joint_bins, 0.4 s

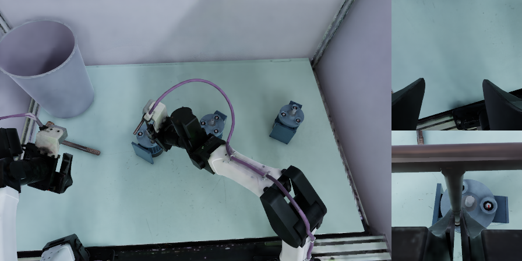R joints 45 110 76 10 -18 -8, 353 120 154, 39 84 -39, 91 -41 2, 7. L joints 22 59 59 -66 16 33, 199 355 175, 48 -12 -87, -25 -97 0, 69. Camera -41 -21 926, 47 0 -88, 4 -100 2

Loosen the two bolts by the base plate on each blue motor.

114 142 155 99 71 93 0 128 128 128 128 128 128 199
